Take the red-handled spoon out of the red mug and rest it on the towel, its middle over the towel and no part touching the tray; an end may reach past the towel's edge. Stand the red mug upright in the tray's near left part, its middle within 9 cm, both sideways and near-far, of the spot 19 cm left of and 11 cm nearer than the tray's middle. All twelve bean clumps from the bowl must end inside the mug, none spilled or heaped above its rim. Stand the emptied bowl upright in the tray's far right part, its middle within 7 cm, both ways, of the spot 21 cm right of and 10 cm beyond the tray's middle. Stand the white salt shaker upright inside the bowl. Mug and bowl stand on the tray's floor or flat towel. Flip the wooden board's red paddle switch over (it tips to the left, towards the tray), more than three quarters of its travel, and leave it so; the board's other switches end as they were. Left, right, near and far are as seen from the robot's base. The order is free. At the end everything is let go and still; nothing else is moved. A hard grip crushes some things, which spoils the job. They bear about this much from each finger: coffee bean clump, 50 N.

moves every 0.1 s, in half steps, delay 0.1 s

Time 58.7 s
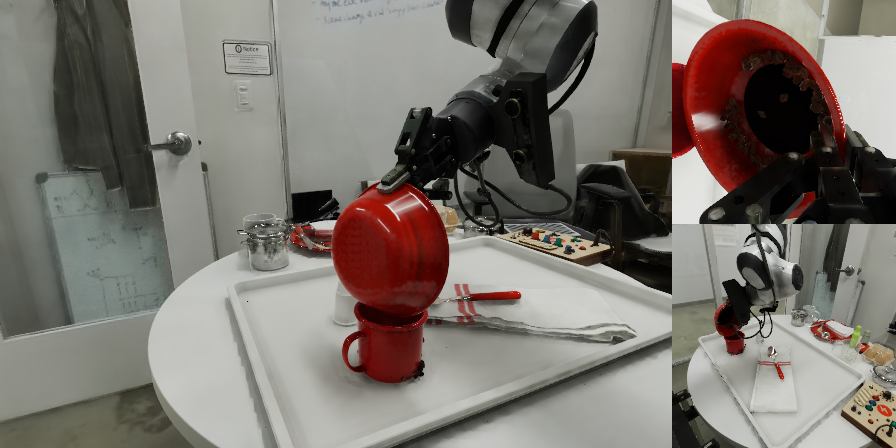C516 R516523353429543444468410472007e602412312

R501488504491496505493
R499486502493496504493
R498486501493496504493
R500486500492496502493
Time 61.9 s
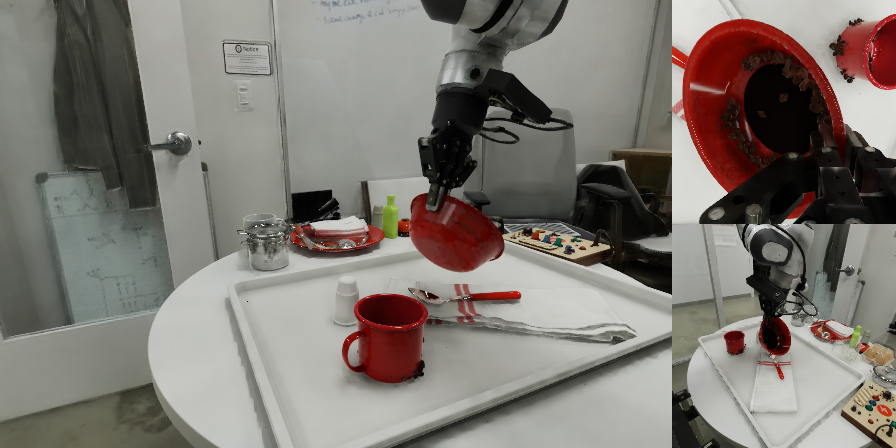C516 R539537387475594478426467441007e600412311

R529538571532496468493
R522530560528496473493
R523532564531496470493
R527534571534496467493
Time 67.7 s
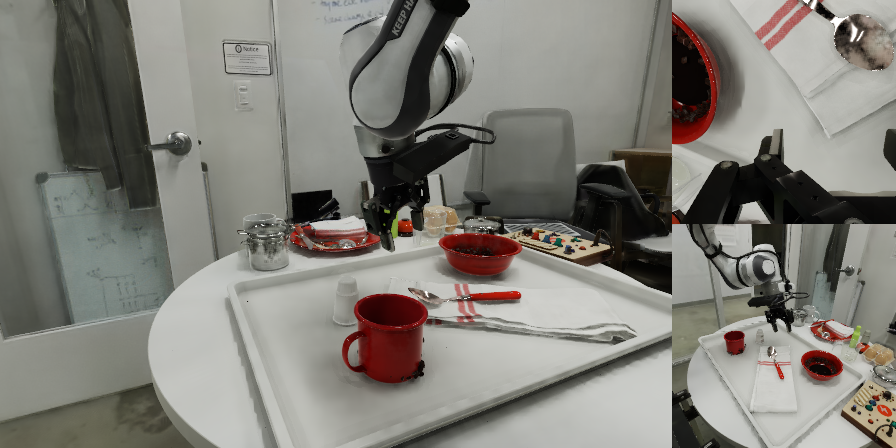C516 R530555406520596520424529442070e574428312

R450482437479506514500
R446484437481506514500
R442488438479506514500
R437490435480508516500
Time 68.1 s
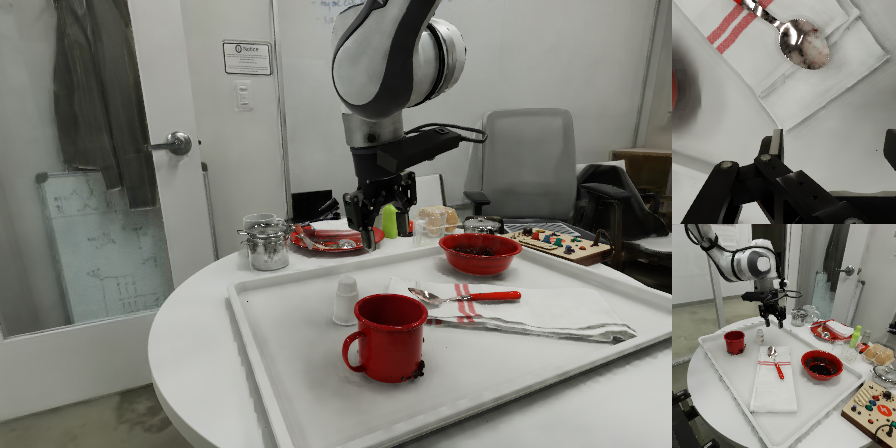C516 R522553399513598514421518442070e576426311

R451490446481506512500
R458494450482506509500
R464496454484504509500
R467498458486504508500
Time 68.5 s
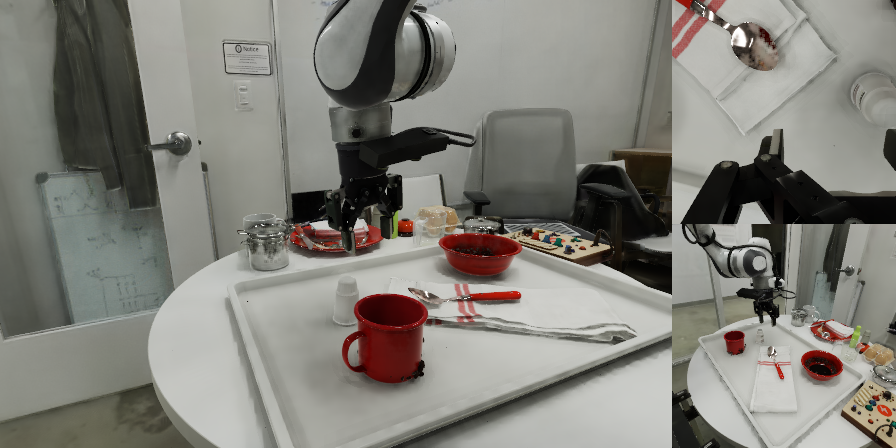C516 R514553393506599508419510442070e576426311

R470498461485504506500
R473498464487504506500
R481498472489504505500
R484500473488504503500
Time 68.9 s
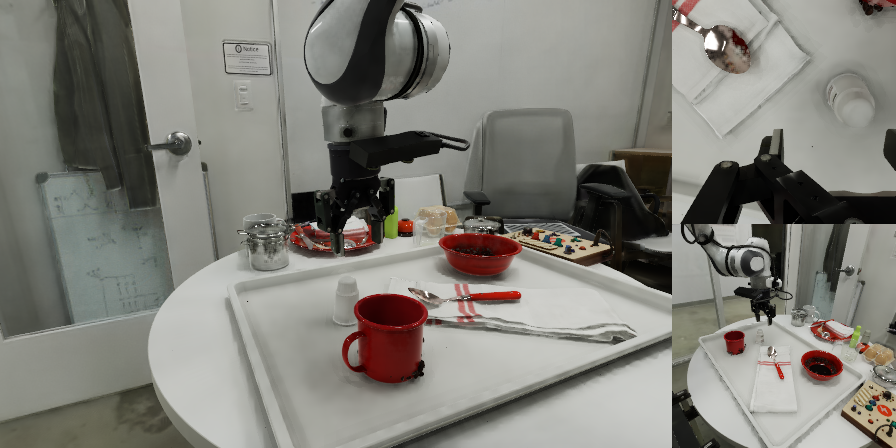C516 R510553389503600506418506442070e576426311

R484500473488504503500
R482502474488504503500
R479502473488502503500
R480502475490502503500
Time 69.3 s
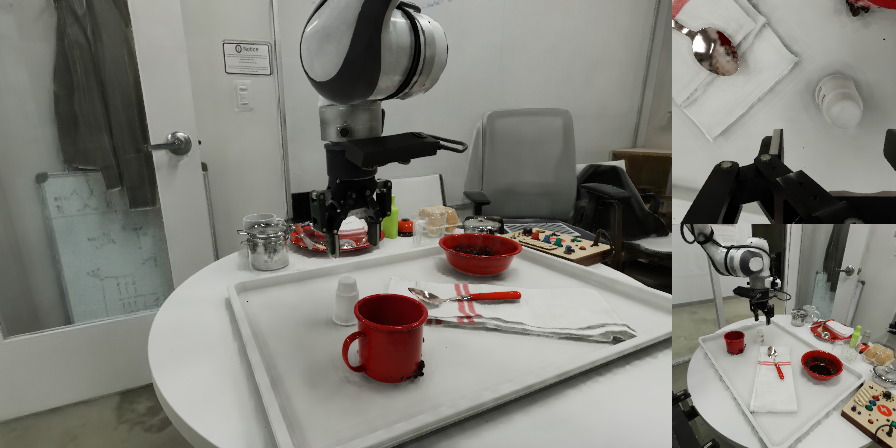C516 R508553388501600504418504443070e576426311

R485502477490502503500
R491502482492504502500
R493504483492504500500
R494502485492504500500
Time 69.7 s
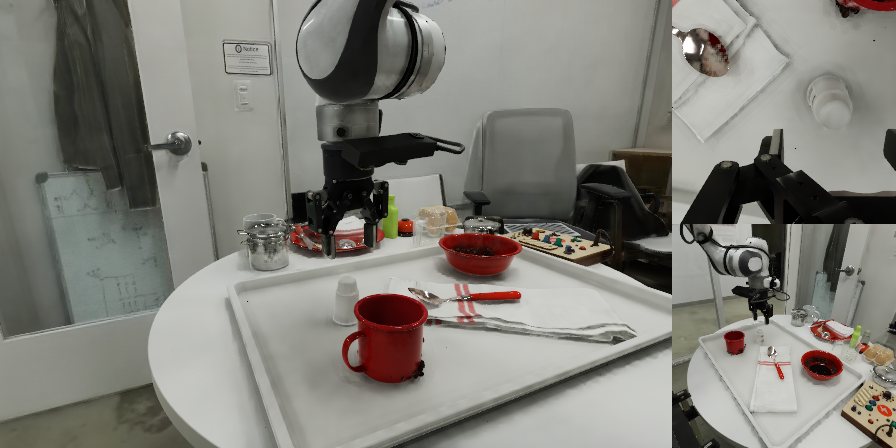C516 R507553387501600503418502443070e576426311

R494502485492504500500
R494502487494502500500
R496502493
R497504497
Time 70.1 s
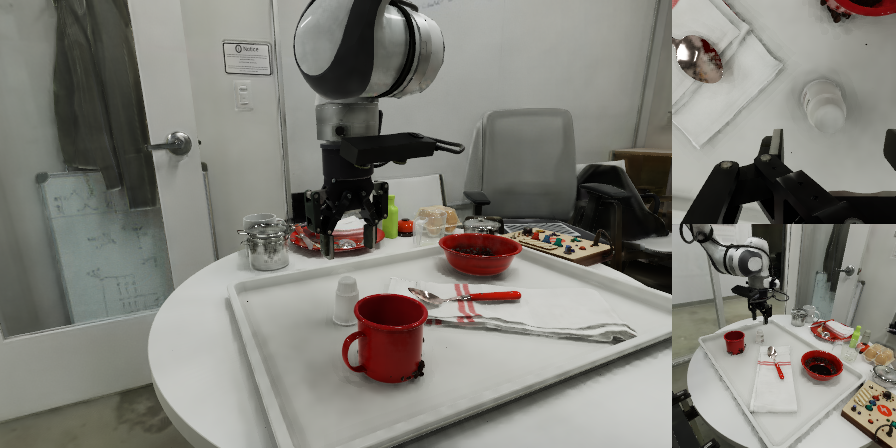C516 R506553385500600501417500444070e576426311

R498504499
R498504501
hold
hold
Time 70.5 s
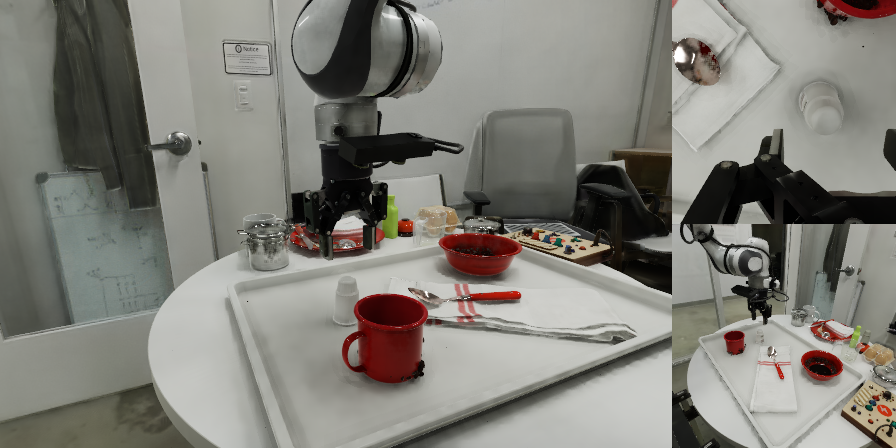C516 R506554385500600500417500444070e575426311

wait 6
R501520502
R499540502
R495568506
R490588509
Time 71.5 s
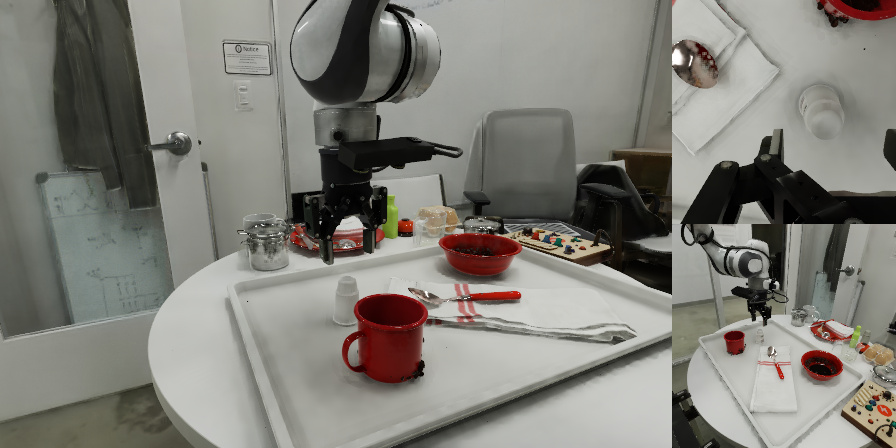C516 R506557384501600499417501444070e574429312

R488590510
R488584508
R489568505
R491552505
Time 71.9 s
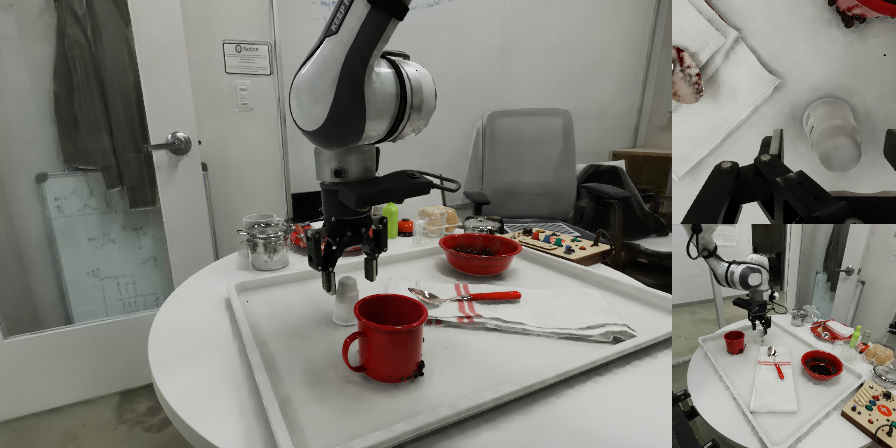C516 R507568384503600499417502444070e570434314

R491530505502500506500
R492514507500500506500
R490504507500500506500
R490500507500500506500
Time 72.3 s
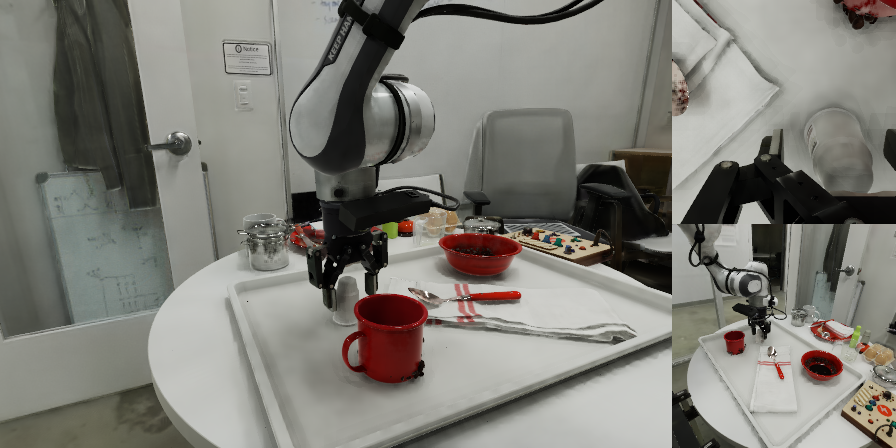C516 R507573384503600500417502444070e568437315

R491500505502500506460
R492502502500500506460
R494502502501500504460
R499502502501500504460
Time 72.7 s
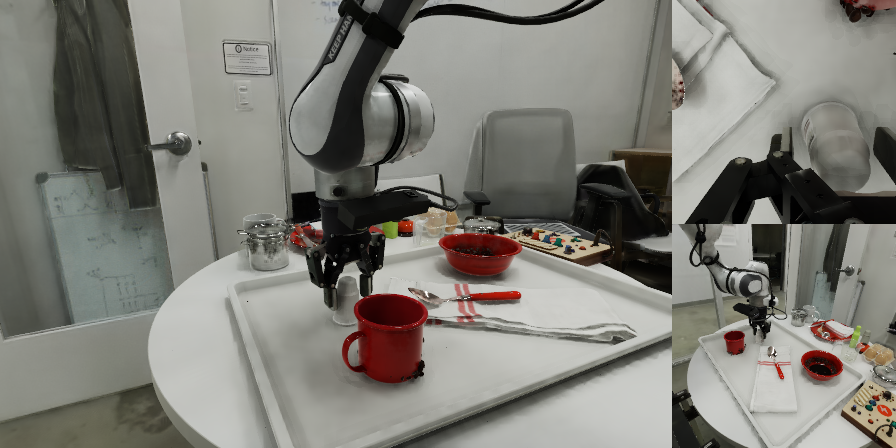C516 R505573385501600500417501444053e568437316

R501502502501500502460
R502502499500500500460
R503486497500500500461
R503468497500500500461
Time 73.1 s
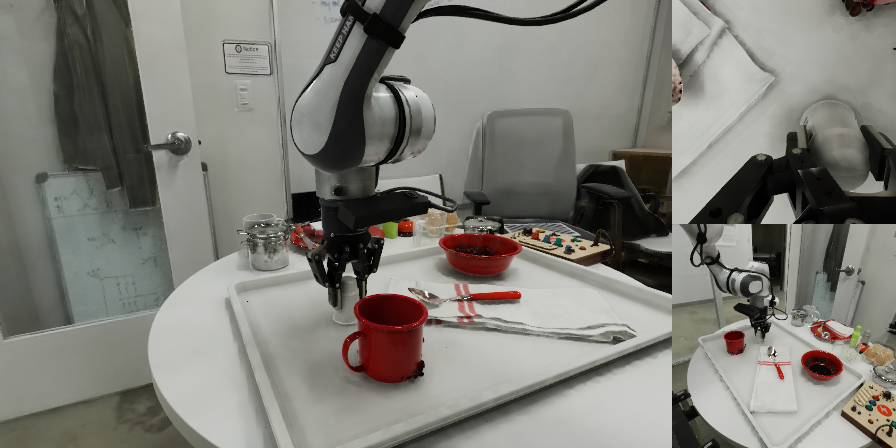C516 R505573385500600500417500444038e569437316

R503450497500500500461
R503432497
R507430494
R514434492
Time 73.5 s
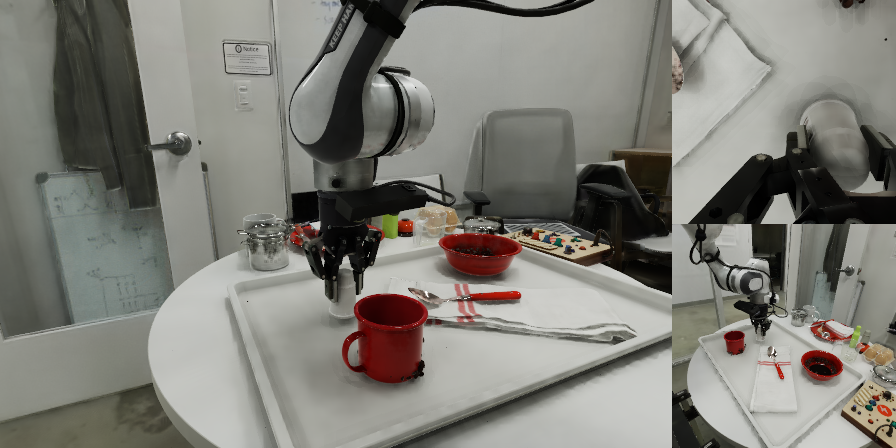C516 R503569386498600501417499444038e570435316

R519452488498500494490
R524468489498500492490
R526480488498500492490
R528486488500500492490
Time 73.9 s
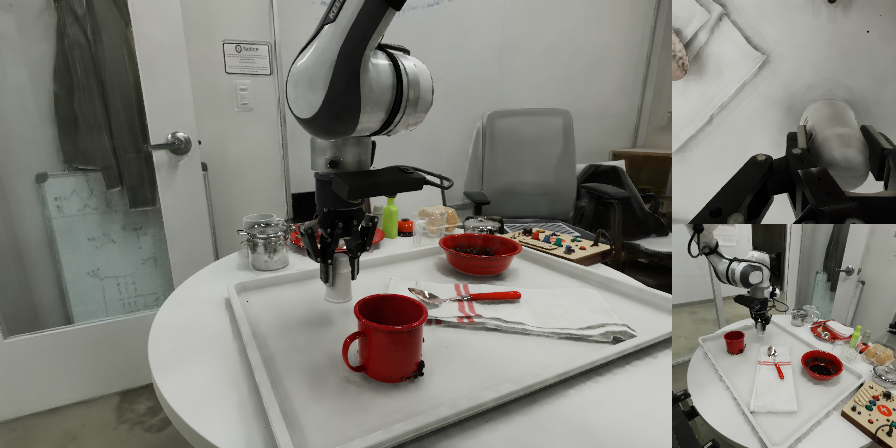C516 R502564386497600500417498444038e571433315

R526486490500500492490
R524484491500500492490
R521484492500500494490
R512486492
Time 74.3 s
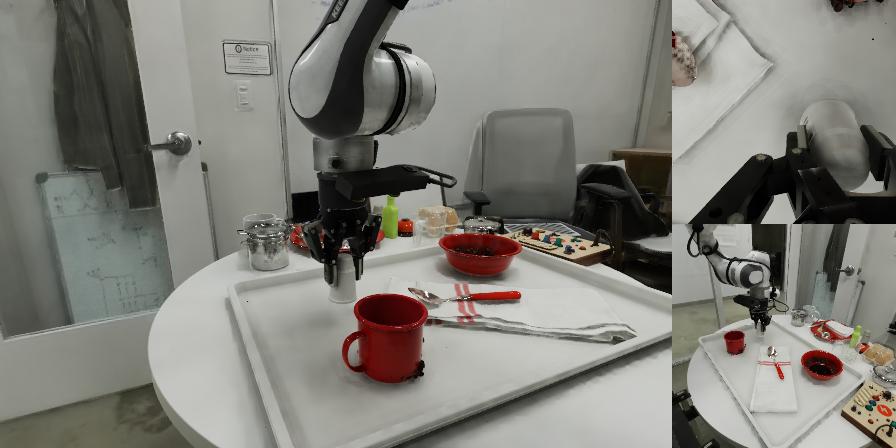C516 R505563386499600500418499443038e572432314

R506490492
R503498495
hold
R501504502
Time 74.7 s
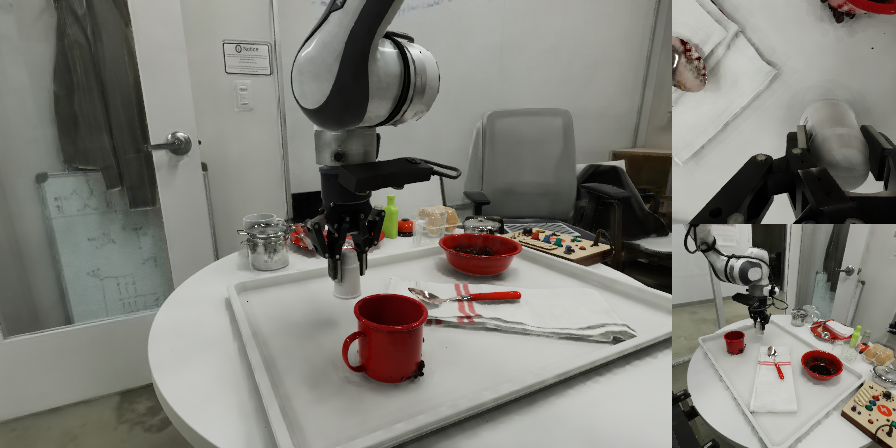C516 R506562384500600500417500444038e573430313

R499504504
R497502505
R497502503
R497502503
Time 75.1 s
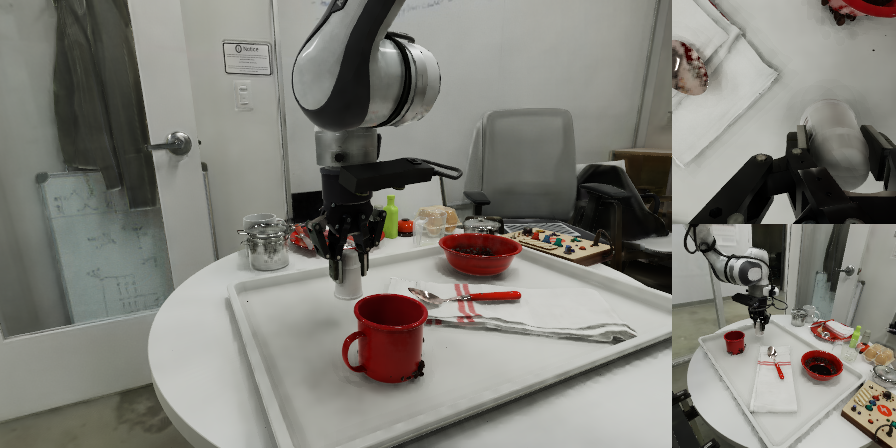C516 R506562384500600500417500444038e573430313

R497502503
R497502503
R497502503
R518498518
R537494533500502500490
R560490549
R577486557498502501490
R585482556499502502490
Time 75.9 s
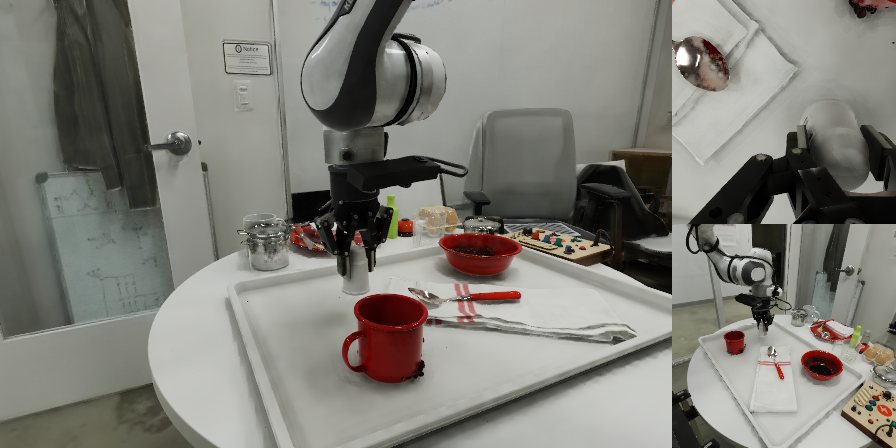C516 R510562389501600501416501446038e574430314

R565484535
R561480530
R561480530499498502490
R571478535499500502490
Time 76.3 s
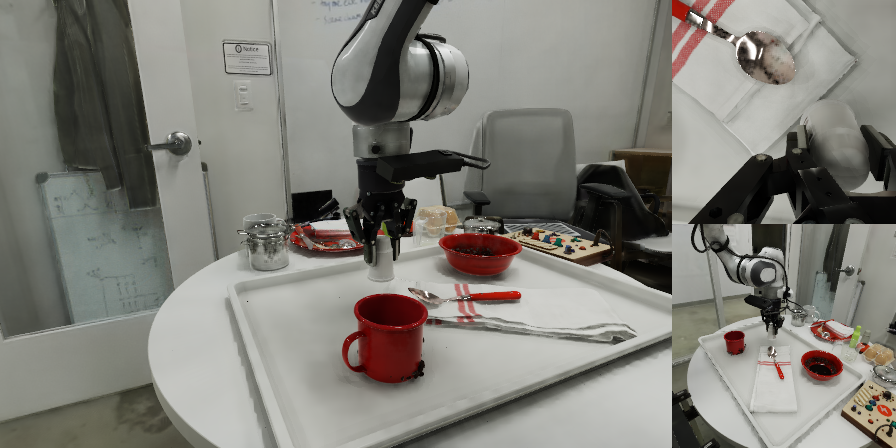C516 R521560398501600501414502448038e578429318

R560482528
R564482533
R566480535497498503490
R574480541
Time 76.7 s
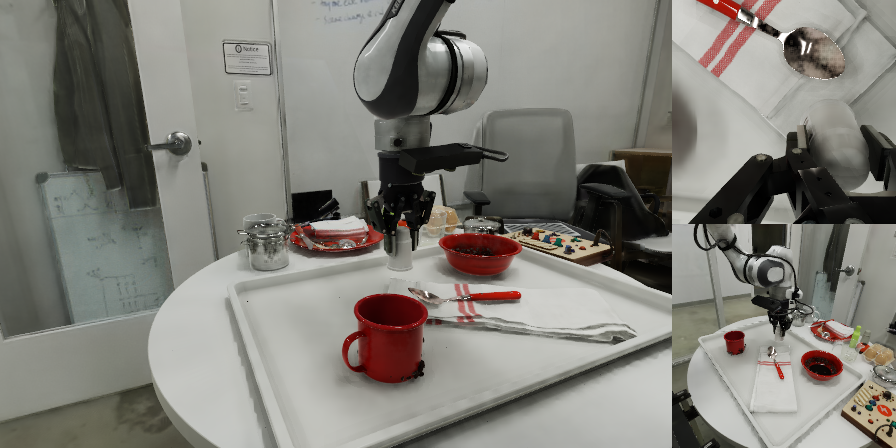C516 R531558405501600502413502450038e581427320

R561482530497498503490
R563480529497500503490
R565480529
R571478535495500504490
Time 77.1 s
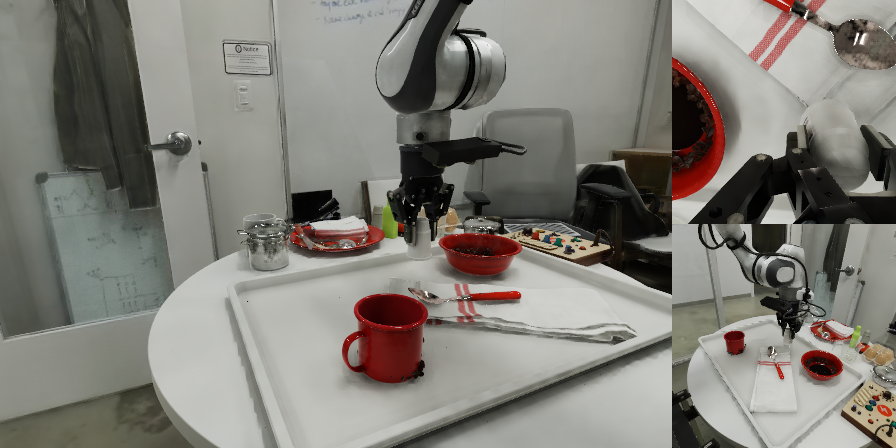C516 R540556411501600502412502452038e585426322

R558482527
R561480530
R560480534495500504490
R566478541
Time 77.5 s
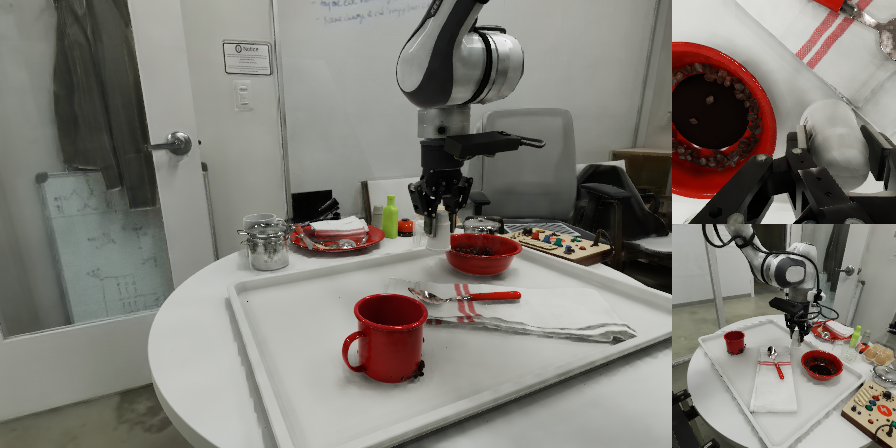C516 R550555417502600502412502453038e588426324

R550482535
R551480539497500505490
R554480542
R560480549497500505490
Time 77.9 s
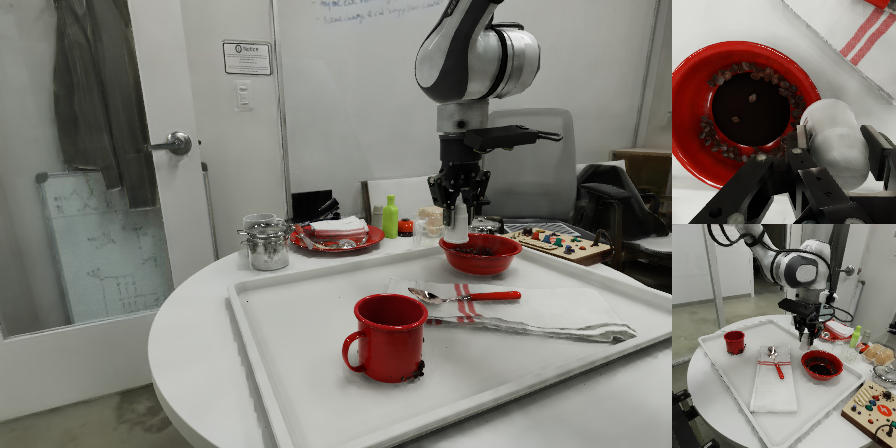C516 R560553423502600502411503455038e591425326

R547482540495500506490
R548502542495500506490
R548520544495500506490
R550536548
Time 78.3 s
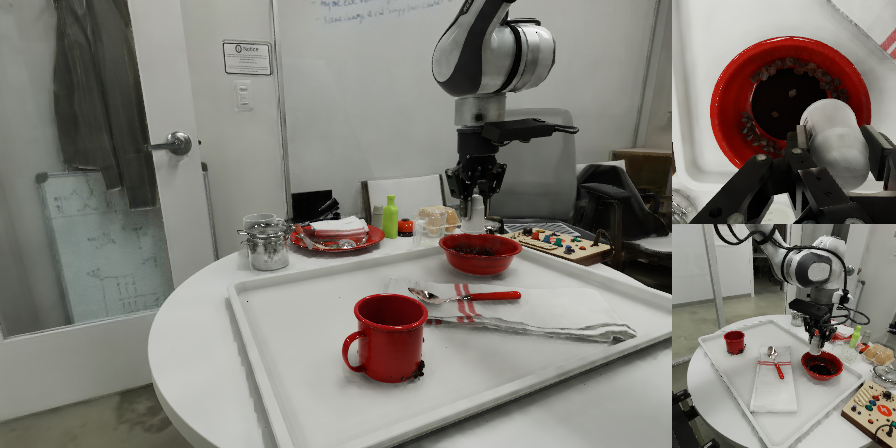C516 R570550429502600501410503457038e595426329

R532562539497498505490
R513574530497498505490
R492578521498496507490
R481566520500496506490
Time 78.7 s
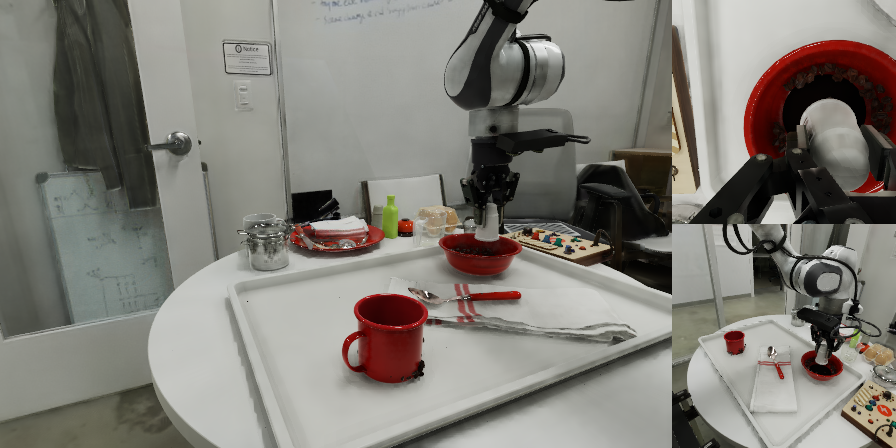C516 R578557432503600500409503458038e595429333

R479556521502496508490
R481546522502498508490
R485538521503498510490
R487534520501498510490
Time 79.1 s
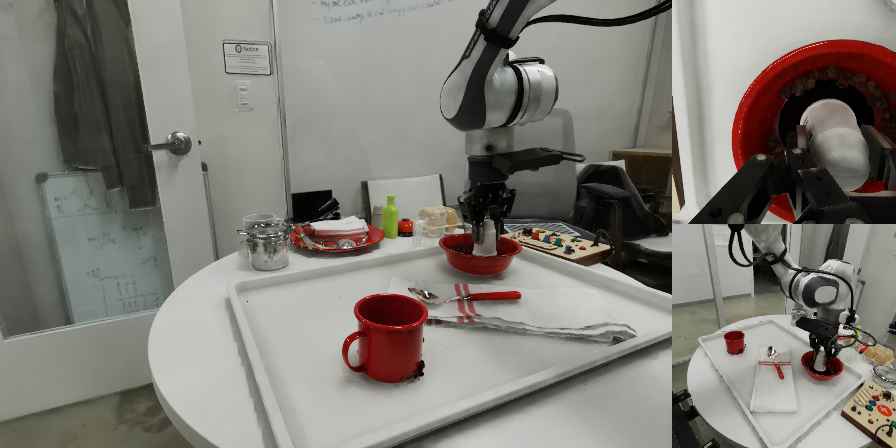C516 R577565432504600499409503458038e593434336

R487528519501498510490
R487526519502498508490
R485528519502498508490
R484530517502498508490
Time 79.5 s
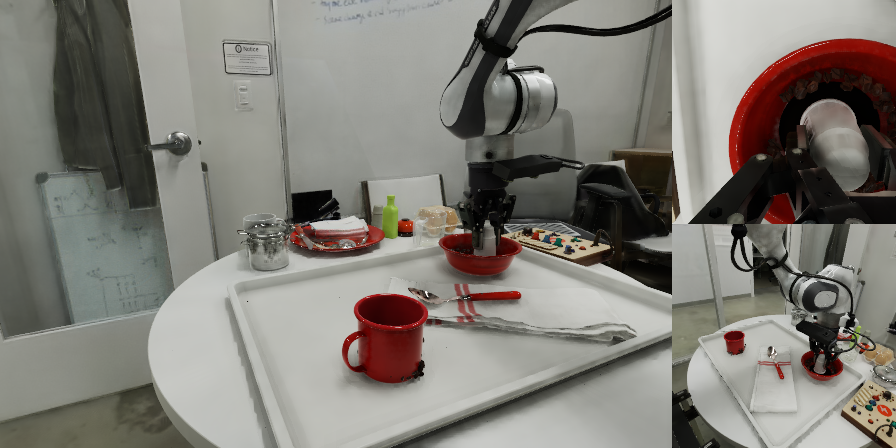C516 R577567433504600499409503458038e593435337

R484528517502498508490
R486524517503498510490
R487518519503498510490
R487512519501498510490
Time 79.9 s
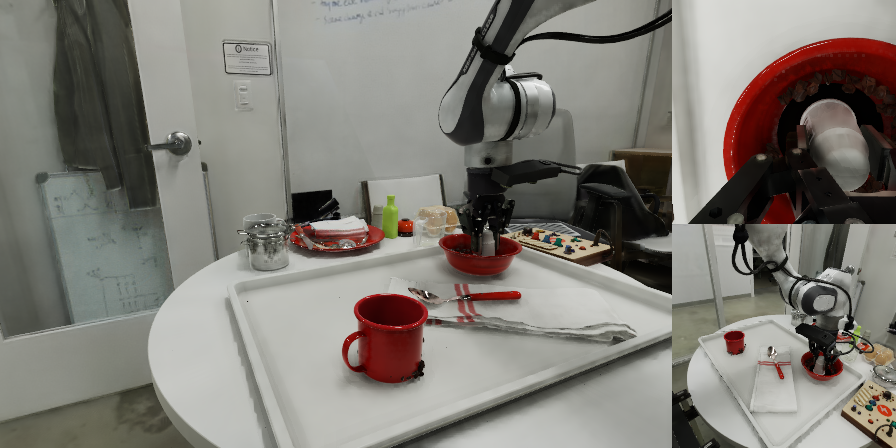C516 R577570433504600499409503458038e593437338

R486510517500498508490
R486510517500498508523
R486510515500498508523
R489510512500498508523
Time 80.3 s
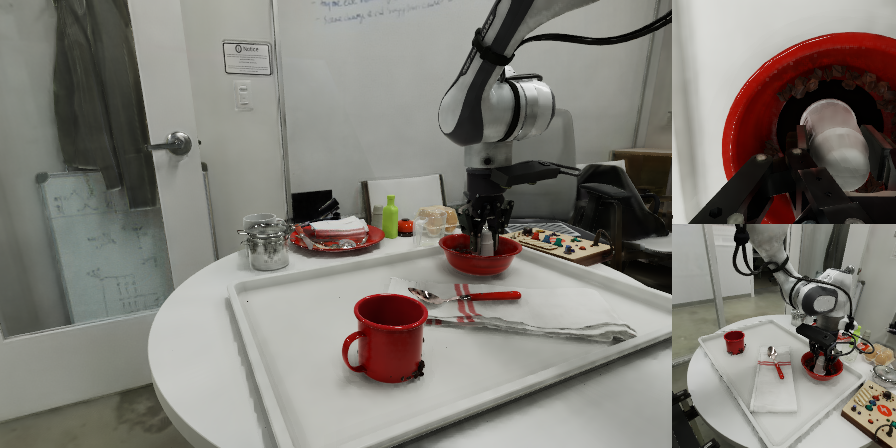C516 R576570433503600499409502458041e593437339

R495508510501498504517
R498506507501498502509
hold
hold
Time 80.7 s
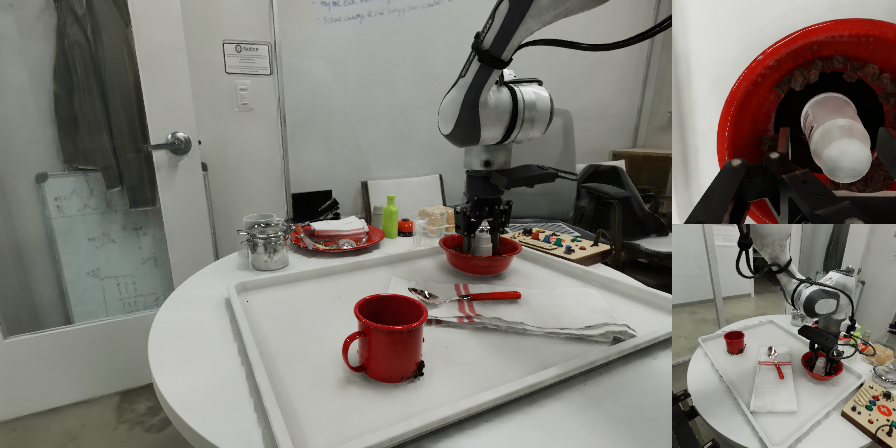C516 R576571435500600499410500457061e593439340

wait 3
R501498498
R501498498
R501498498
R501498498
R501498498
R501474498
R501448498
R514412504500500500460
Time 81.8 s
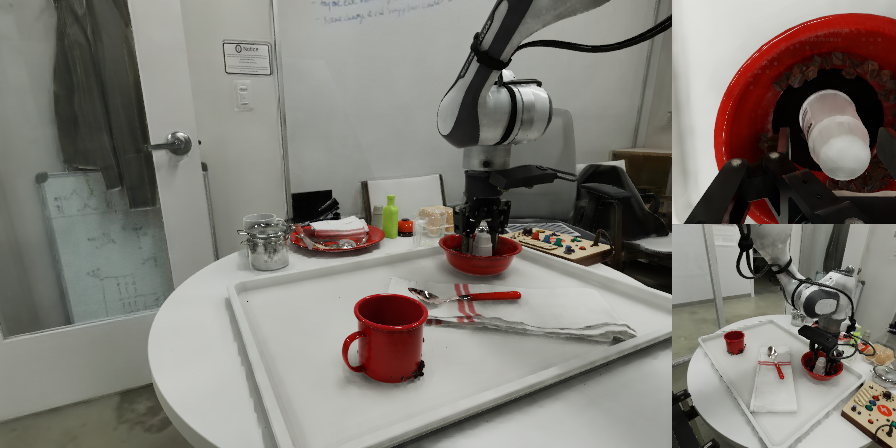C516 R575571435500600500410500456061e594438340

R528380509499500498460
R555400515497500497460
R576432524497500497460
R590470530494498495460
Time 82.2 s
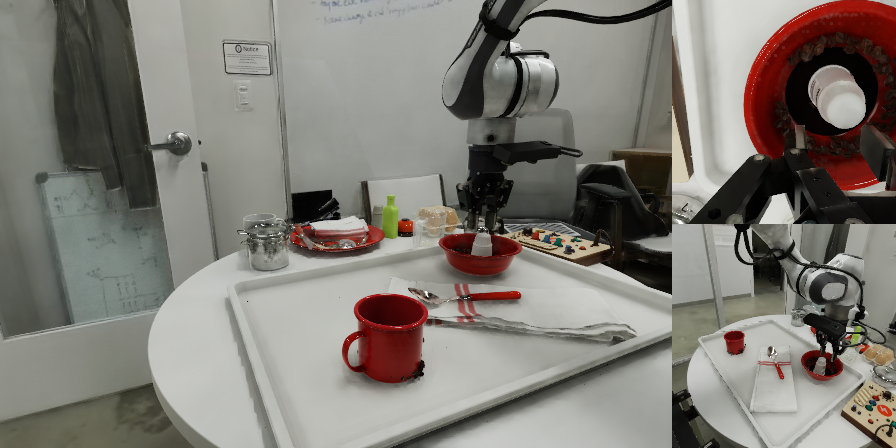C516 R578558440498600502410499457036e596434337

R573494522494498495468
R572504527494498493477
R571508535494498495486
R576510544494498495495
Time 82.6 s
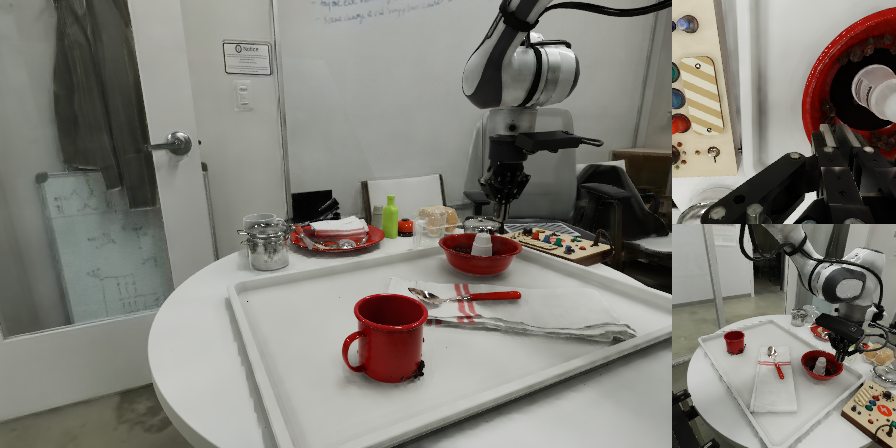C516 R589555444498600502409499458002e601433339

R561508536494498495500
R564508540494498495500
R565508543494498495500
R573510549494498495500
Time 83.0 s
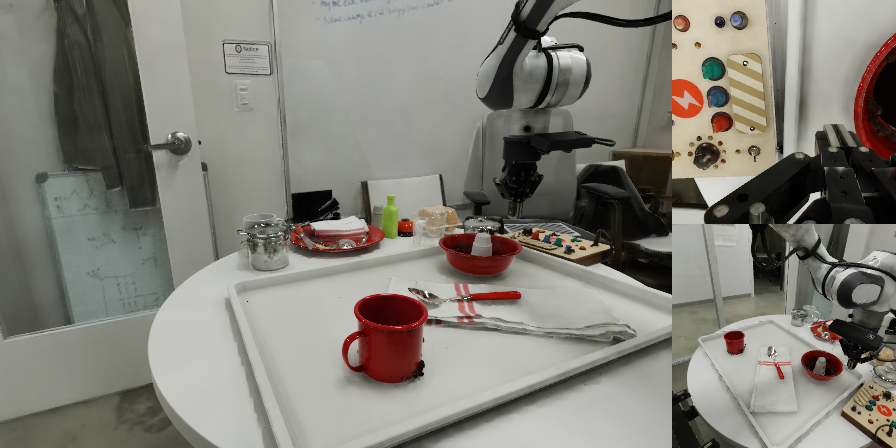C516 R600556450498600502409500458000e605437343

R557508539495498497500
R562510542495498497500
R563510544495498497500
R564508546495498497500
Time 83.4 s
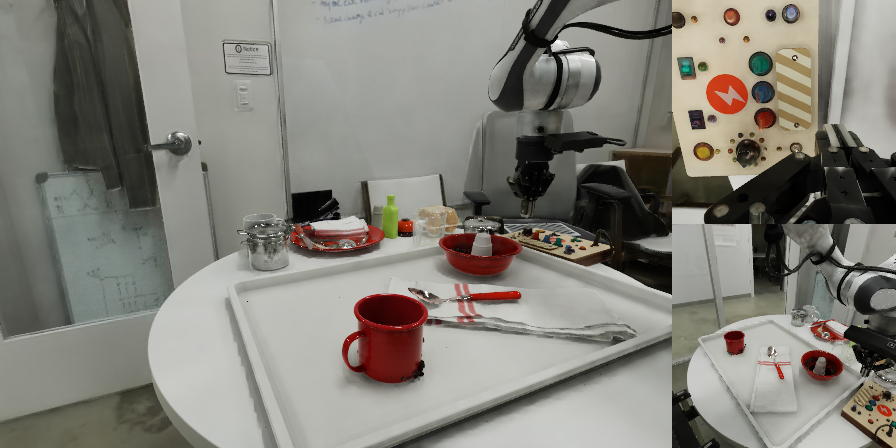C516 R609557455499600502409500458000e608440346

R551508537
R546508535
R536508529
R531506526
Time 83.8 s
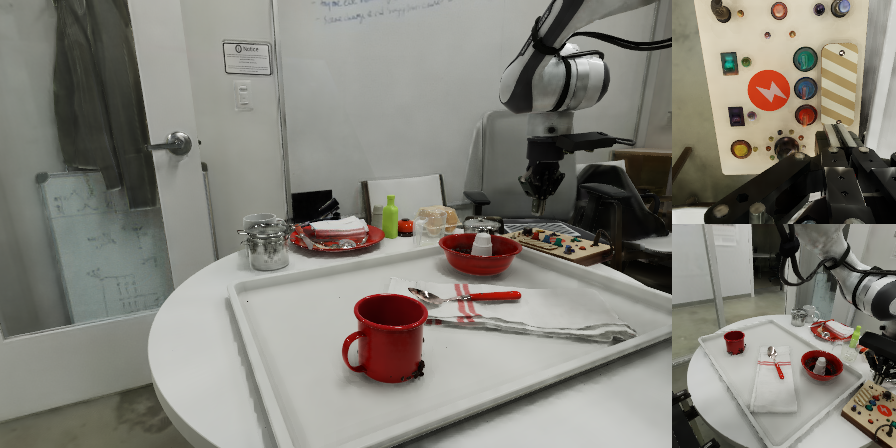C516 R617558461500600502409501458000e611445350

R528506523
R525504520
R517504514
R514504513
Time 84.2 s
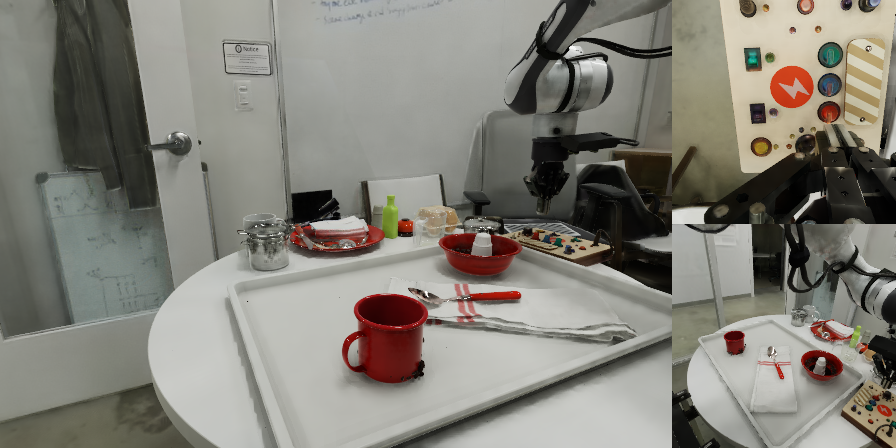C516 R622558464500600502409501458000e613448352

R512502511
R514502513
R516502512
R515504510
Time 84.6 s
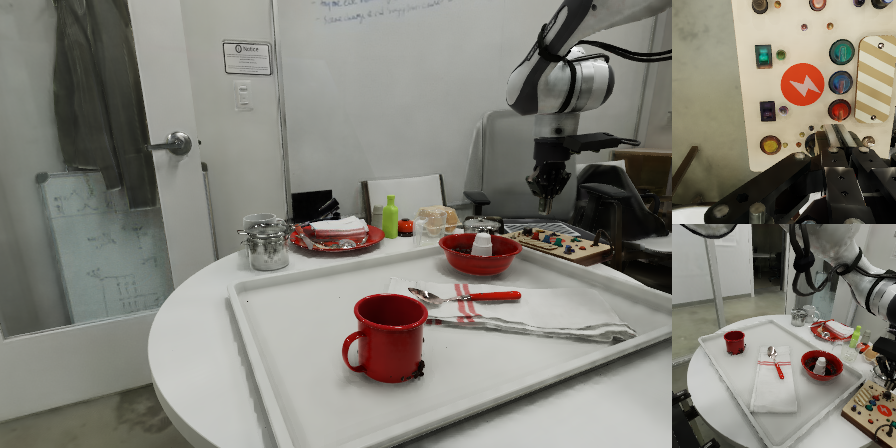C516 R624558466500600502409501458000e614450353

R510504507
R506502505
hold
hold
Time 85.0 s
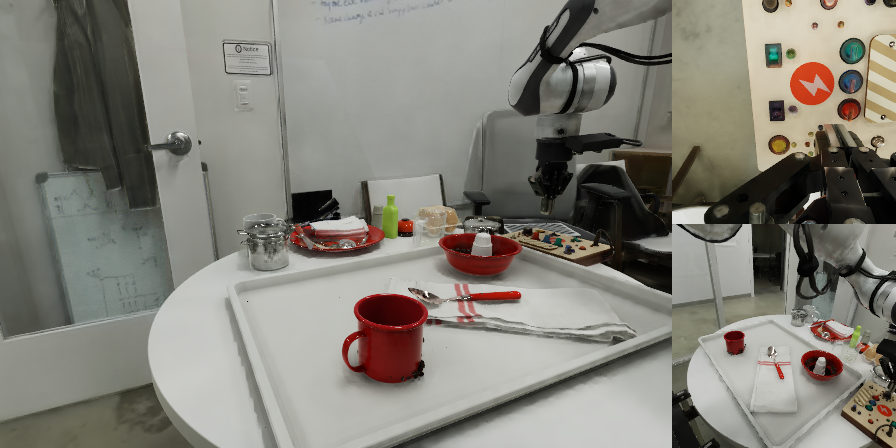C516 R625559466500600502409501458000e615451353

hold
hold
hold
hold
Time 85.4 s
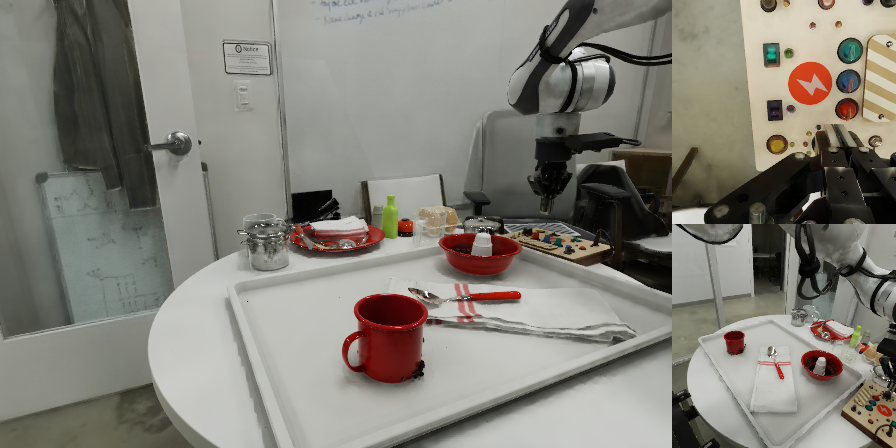C516 R625558466500600501410500457000e615452354

hold
R504524501499496498500
R507546502499494498500
R507544502499494498500
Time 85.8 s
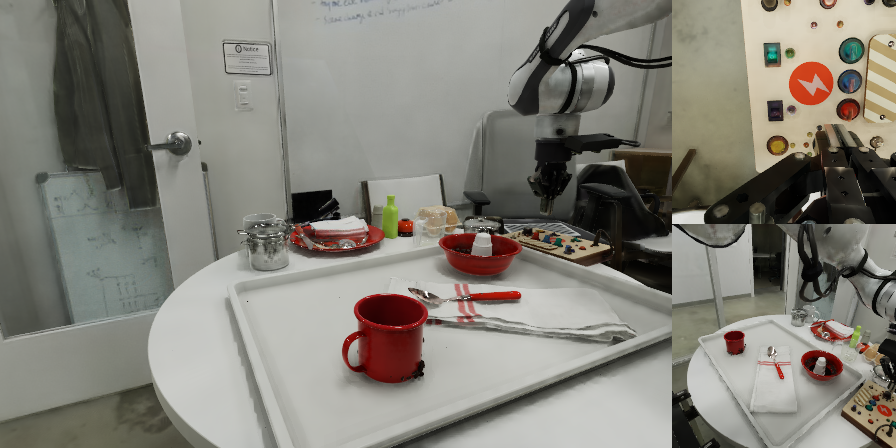C516 R625560466499600500410499457000e616453354

R507548504501494498500
R507544508503494497500
R503530510506496498500
R501528510506498498500
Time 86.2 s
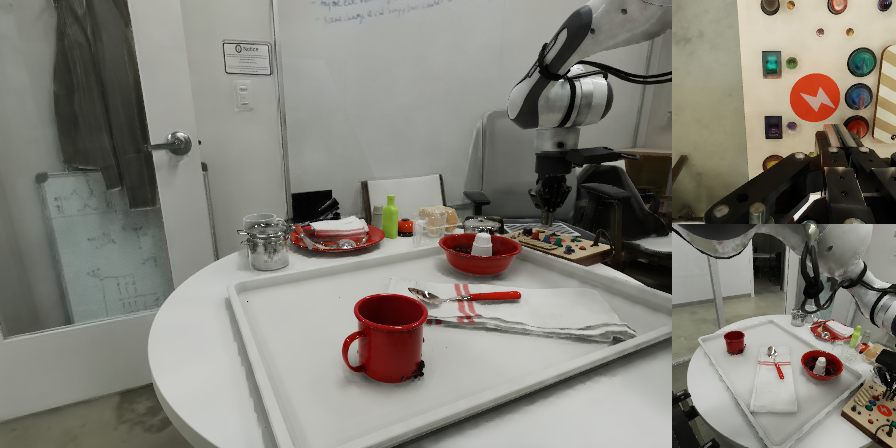C516 R626567465499600498411498454000e617457356

R498526509
R498518509
R501512510
R501504510
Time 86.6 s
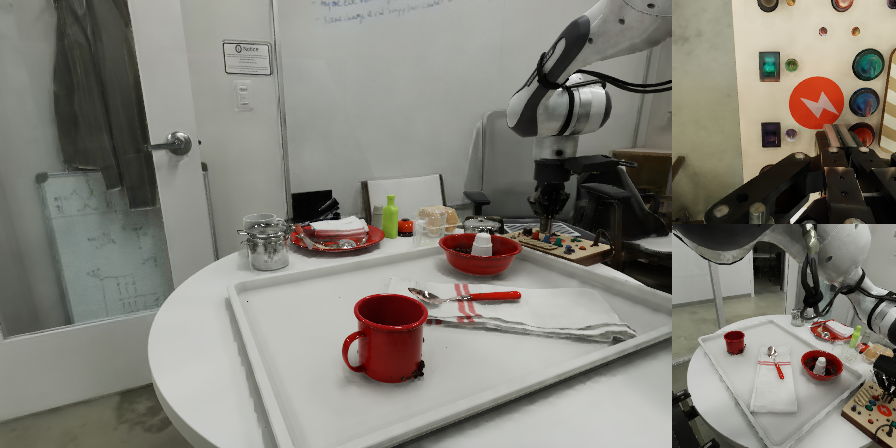C516 R625571465499600497411498454000e617459357

R501500510
R501498510
R502500508
R502500506
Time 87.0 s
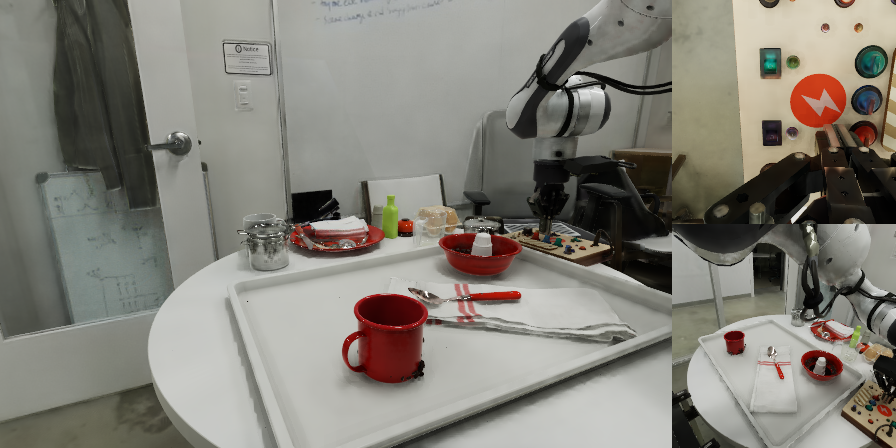C516 R625571466499600499411499454000e617460357

R496502499
R489502491
R491502490
R489500484
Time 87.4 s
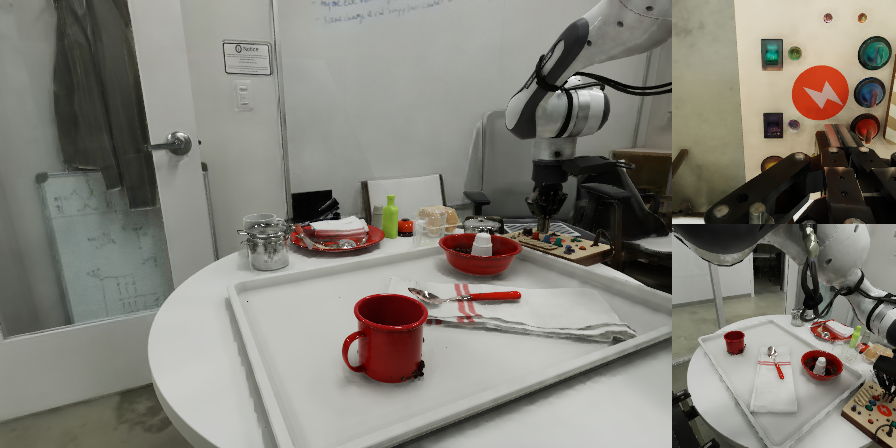C516 R624571467499600500411499453000e616460357

R487500483
R489498483
R486496479
R483494478
